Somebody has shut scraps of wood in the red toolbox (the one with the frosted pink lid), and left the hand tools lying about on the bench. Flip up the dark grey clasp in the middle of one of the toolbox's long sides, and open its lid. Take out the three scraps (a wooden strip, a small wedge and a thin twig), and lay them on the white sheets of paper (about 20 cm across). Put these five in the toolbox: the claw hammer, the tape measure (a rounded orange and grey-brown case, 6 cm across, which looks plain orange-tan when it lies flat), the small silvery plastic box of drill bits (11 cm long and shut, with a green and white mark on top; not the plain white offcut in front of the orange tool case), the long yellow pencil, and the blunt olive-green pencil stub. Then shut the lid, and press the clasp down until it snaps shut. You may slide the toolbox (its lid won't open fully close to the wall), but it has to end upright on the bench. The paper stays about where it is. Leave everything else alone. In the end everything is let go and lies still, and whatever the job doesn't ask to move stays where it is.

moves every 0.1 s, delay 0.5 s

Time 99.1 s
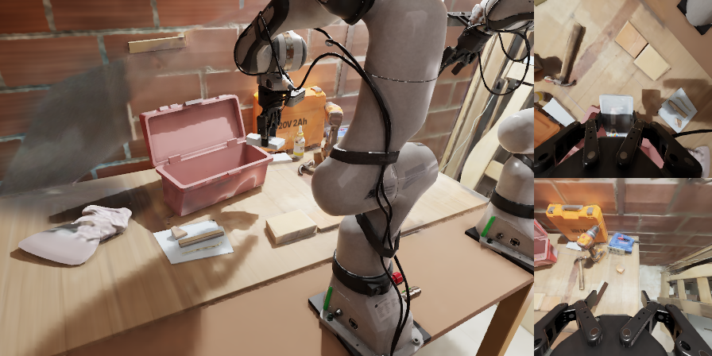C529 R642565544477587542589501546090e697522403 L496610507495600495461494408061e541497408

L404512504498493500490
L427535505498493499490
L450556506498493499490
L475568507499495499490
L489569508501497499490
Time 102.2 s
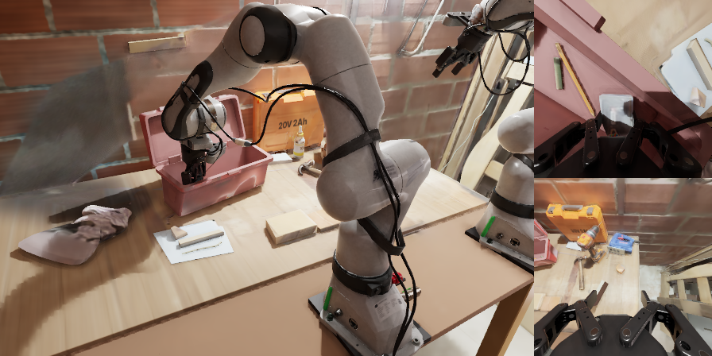C529 R642565544477587542589501546090e697522403 L438654502496599490477489403061e509521438

L502499500
hold
hold
hold
hold
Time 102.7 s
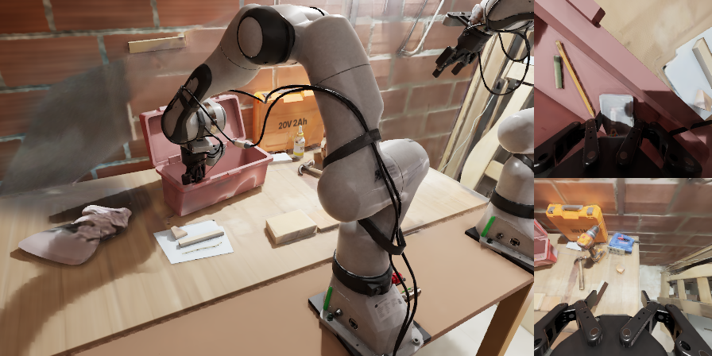C529 R642565544477587542589501546090e697522403 L438656503497600492479492403061e508521437

hold
hold
hold
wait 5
R508499497 L500498499499500500514
R517498495 L500498499499500500511
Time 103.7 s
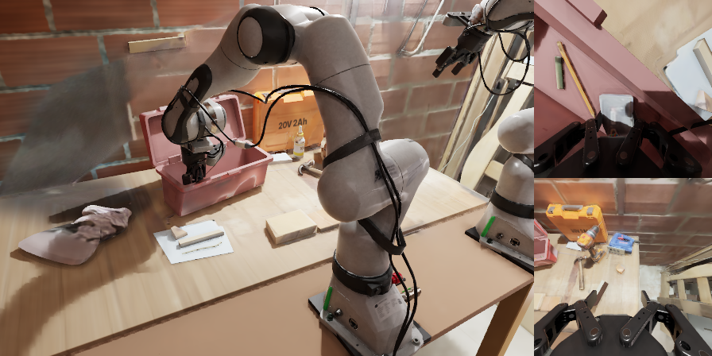C529 R642565544477587542589501546090e697522403 L439656503497600493479492403061e508521437

R525498492 L500498499499500500511
R532497489 L500498499499500500507
R535495487 L501490500
R536494486 L501481501
R535495485 L501467502
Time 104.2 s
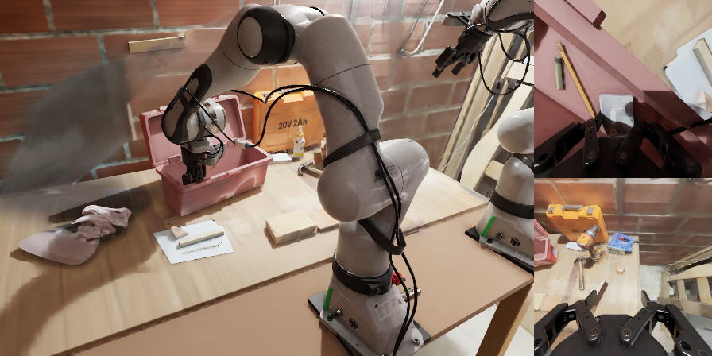C529 R642565544477587542589502546090e697523402 L439656503497600493478492403063e508521437

R534496485 L500455503
R529497487 L503438505
R524499489 L506426507
R516500491 L527428512
R511501493 L546436517
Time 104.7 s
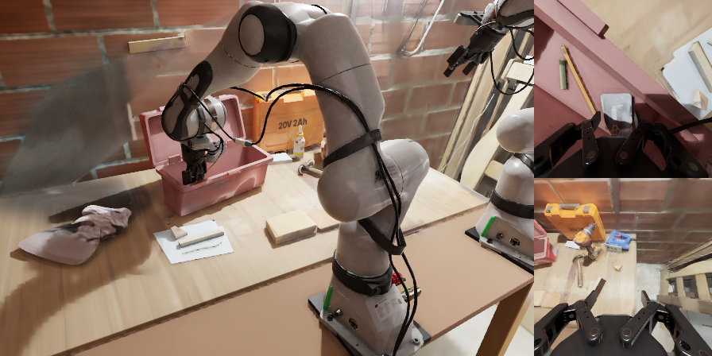C529 R651564542476588541589503545090e697526399 L439652503497600492478492403071e510519436

R508502494 L568453522501498501500
R507502495 L582468523501497501500
R507502495 L588477521500497501500
R506502495 L588480518500497501500
R504501496 L586478517500497501505
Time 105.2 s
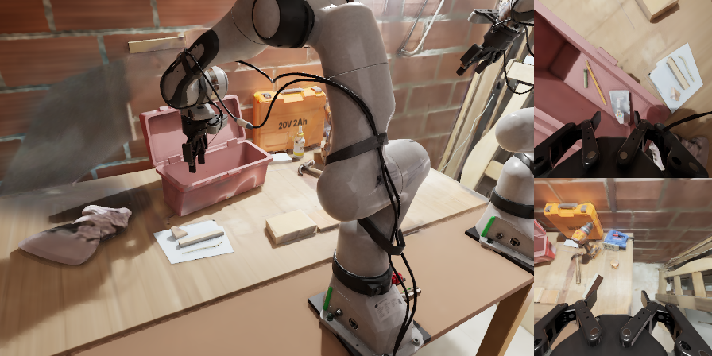C529 R659563540475587542589503545090e697531395 L443628505498600492477492403071e517511429

R502502497 L584476517500496502505
R500502499 L583475518501496502506
R500502500 L583475519501496502500
L583475520501496501500
L583475521501496501500
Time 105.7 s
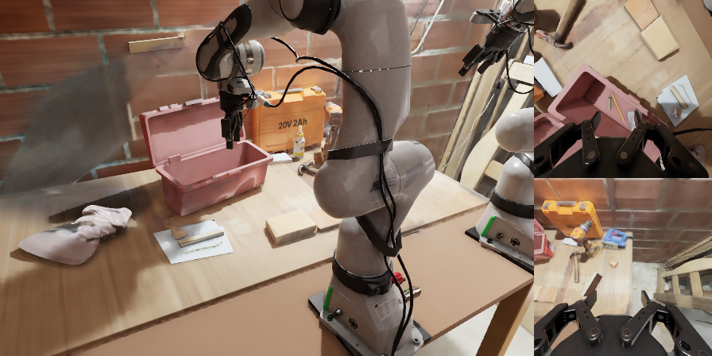C529 R660563539477588542589502546090e698532395 L474614515499600493476493403072e530503422

R500500502 L582475522501496501500
R500499502 L582475524501496501500
R500499502 L582473527501496500500
R500499502 L582472530501496500500
R500499502 L582472532501496500505
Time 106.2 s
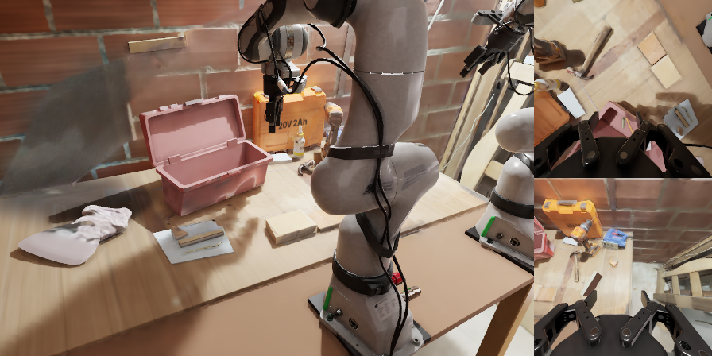C529 R661564538476587542589501546090e698534394 L508604523498600494477494403078e540500417

R500499502 L582473533501496500505
R499499502 L583481538501496500506
R499499502 L583489543501496499500
R499499502 L579510551501496500500
R499499502 L574527558500495500500
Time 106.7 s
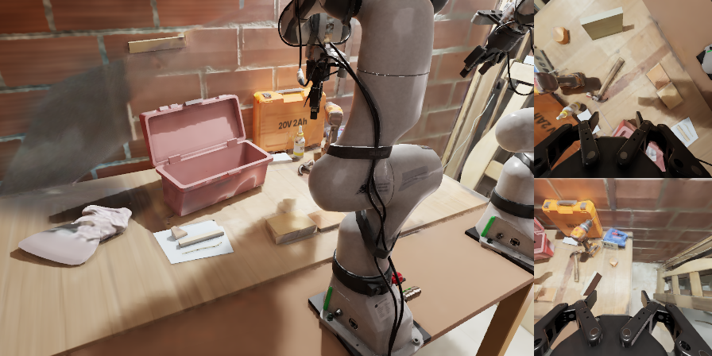C529 R661564538476587542589501546090e698534394 L541594529498600495477495403078e546499416

R499499502 L561550563500495501500
L553565567500496501500
L545576570501496501500
L542580571502496500500
L541580570503495500500
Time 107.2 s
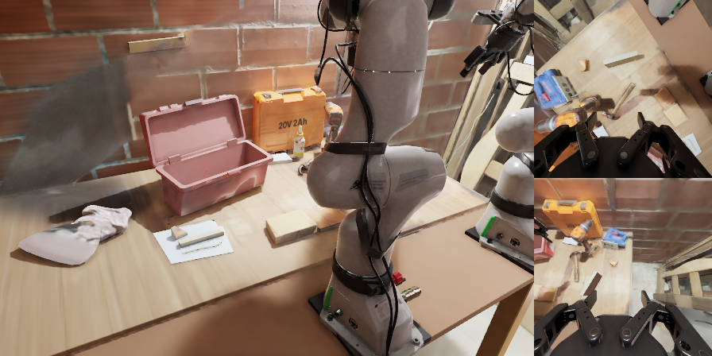C529 R661564538476587543589501546090e698534394 L574587537500600497477497403084e551502422

L540579570504495500500
L539575568504495501500
L538573567504495501500
L532563560504495501500
L525555553504495501500
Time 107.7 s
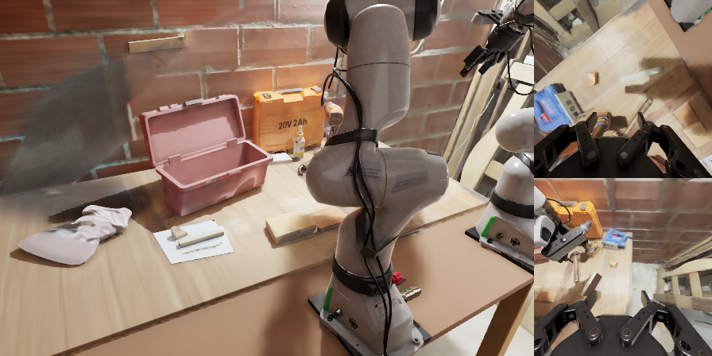C529 R661563538476587543589501546090e698534394 L595609553500600495477495403084e555516445

L514541543503495502500
L505529535503495502500
L498517527503495502500
L494511521503495502500
L491507517502495503500
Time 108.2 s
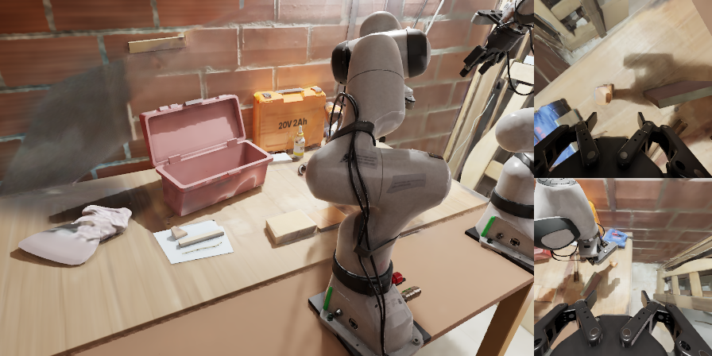C529 R661563538477587543589501546090e698533394 L611634569501600496477497403084e563538462

L490506514502495503500
L490507513502496503500
L491510512502496503500
L492510511502496502500
L496507509502497501500
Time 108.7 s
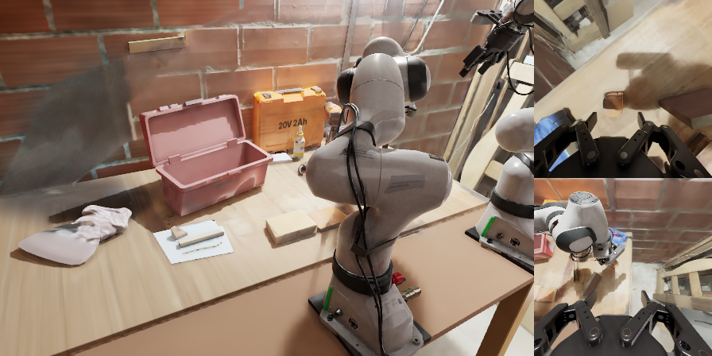C529 R661563538477587543589501546090e698533394 L616641576502600497478497403084e568553468

L499501506
L501496504
L502494502
L501495500
L501497499
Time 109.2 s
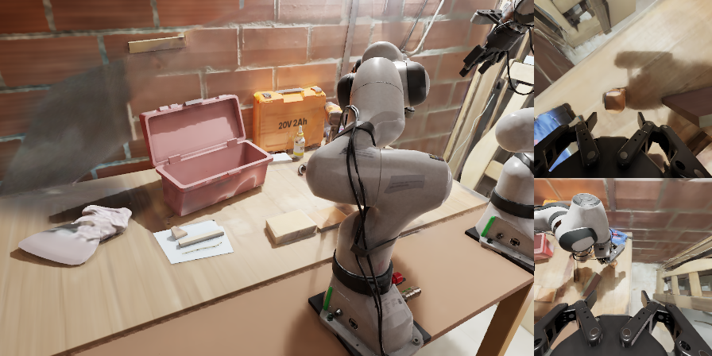C529 R661563538477587543589501546090e698533394 L613644578499600498480497402084e569556468

L500499498
L500499498
L500499498
L500499498
L500499498
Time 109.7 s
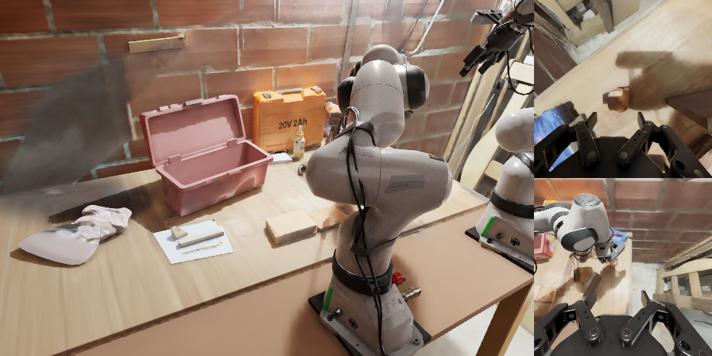C529 R661563538477587543589501546090e698533394 L613644580499600499482499402084e569559469

L500499498
L500499498
L499500498
L499500497
L499501498
L499500499
L498500500
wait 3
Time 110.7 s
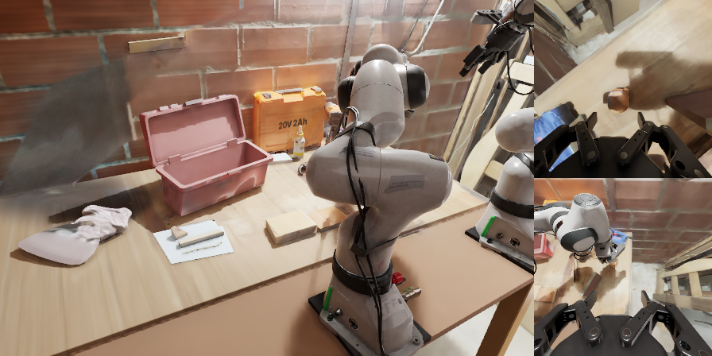C529 R661563538477587543589501546090e698533394 L614643579499600499481499402084e569558469

hold
hold
hold
hold
hold
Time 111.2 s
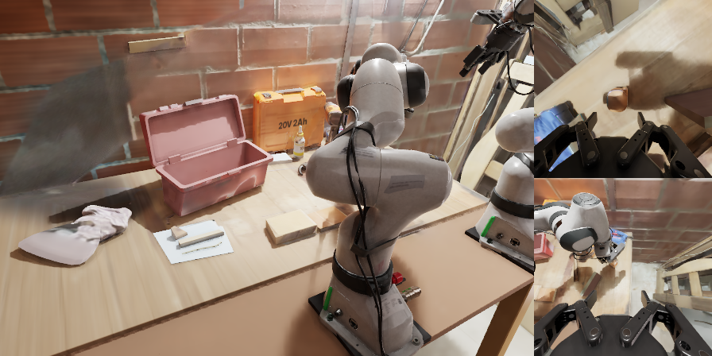C529 R661563538477587543589501546090e698533394 L613643579499600499482499402084e569557469

hold
L506512500500498500500
L511523500500497500500
L513531500500497500500
L513537501
L510535503
L506529505
L503521507
L502516508
L501511508
L501510509
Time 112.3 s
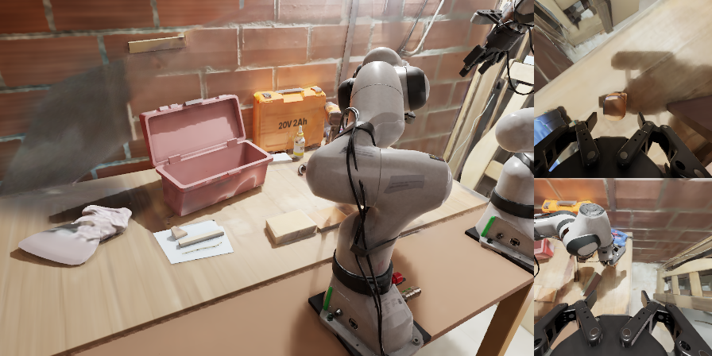C529 R660563538477587543589501546090e698533394 L616650577500600498483498401084e570560469

L501508509
L501507509
L501506509
L502505509
L502505508
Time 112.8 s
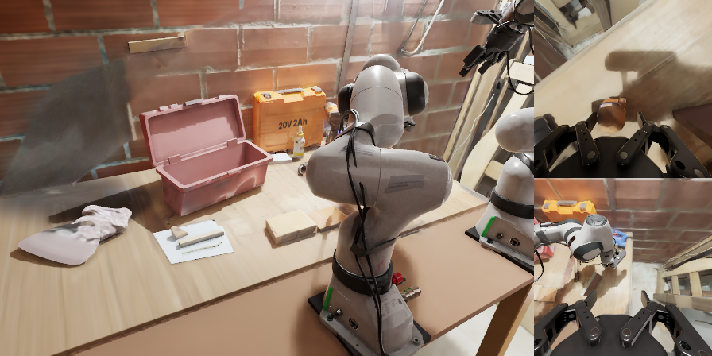C529 R660563538477587542589501546090e698533394 L617656577500600497483497402084e570563470

L502505508
L501503508502498501460
L501499509502498500460
L500493510502499500460
L499490508502499500460
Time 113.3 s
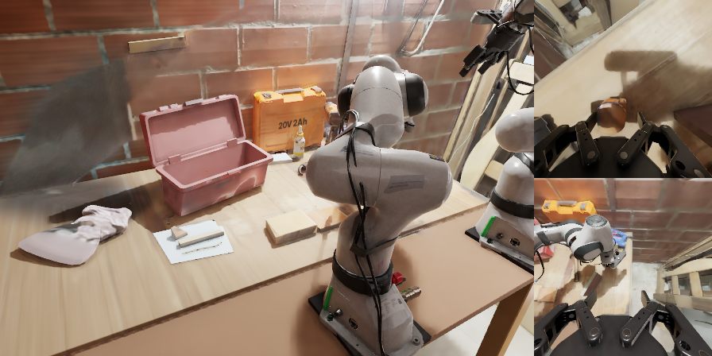C529 R660563538477587542589501546090e698533394 L617657577500600497483497401084e570564470

L500500500500500500500
hold
hold
L500500500500500500514
L500499500500500500460
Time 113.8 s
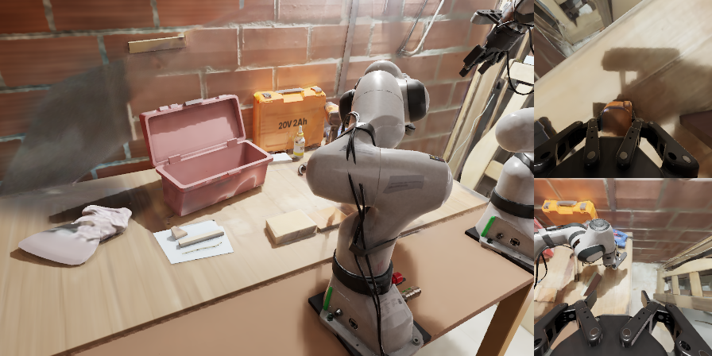C529 R660563538477587542589501546090e698533394 L617660578499600498484498401055e571567470

L500499500501499499460
L500498500501499499460
L499499499500499500460
L499499499500500500460
L499499499500500500460
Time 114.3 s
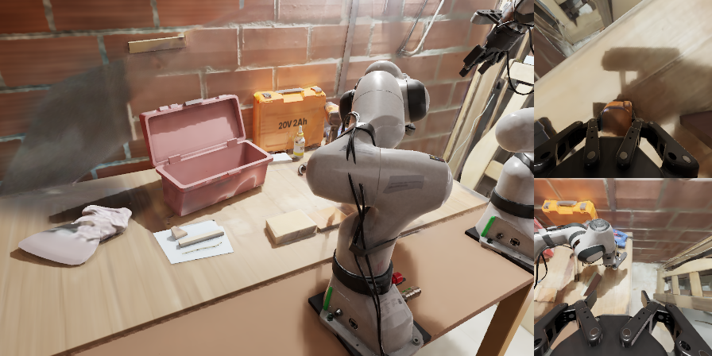C529 R660563538477587542589501546090e698533394 L618660578499600498484498401057e572567470

L499499499
L499499499
L499499499
L499499499
L499484499
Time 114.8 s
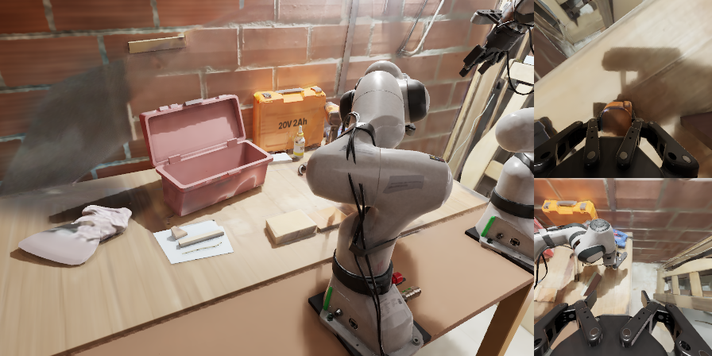C529 R660563538477587542589501546090e698533394 L618660578499600499485499401055e572566470

L499470499
L494446494
L489423489
L476409474499501499490
L464405459
L456407445497501498490
L453412437497502498490
L453416434498503497490
L455420433499504497490
L451427436499504497490
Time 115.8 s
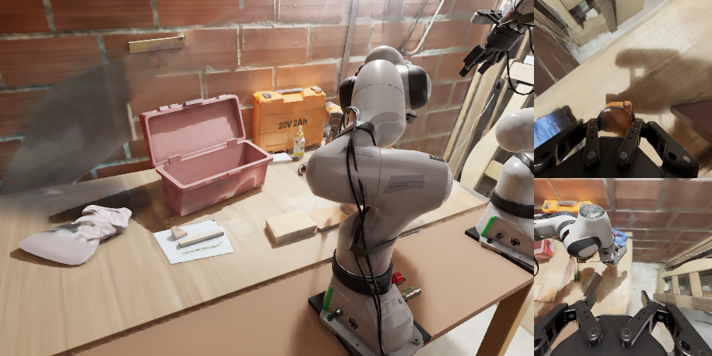C529 R660563538477587542589501546090e698533394 L615645579499600502484502401055e569555467

L446432439500505497490
L435449445500505497490
L427463450501505497490
L420484459501504497490
L418499466501504497490
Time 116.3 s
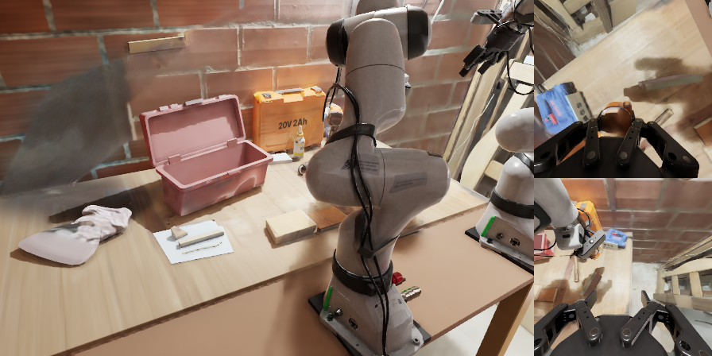C529 R660563538477587542589501546090e698533394 L598615563499600501485500401055e556523452

L418510473501504497490
L420514478502504496490
L422515481502504496490
L423513482502504496490
L423511483503505497490
